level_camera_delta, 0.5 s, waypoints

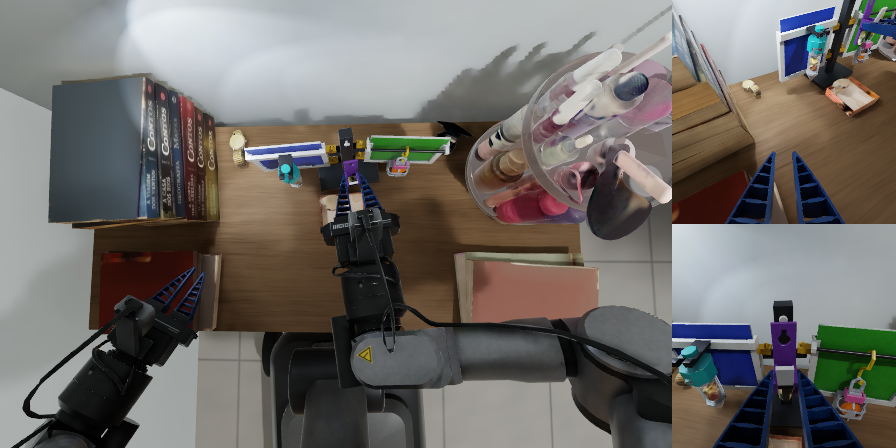R 3 537 111, -16 27 95, 99 1 17, 22. L -274 552 -53, 37 50 78, 91 0 -42, 16. Camera 700, -5 100 7, 100 5 0

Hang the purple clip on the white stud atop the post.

R495498525501500500478 L500500500500500500501
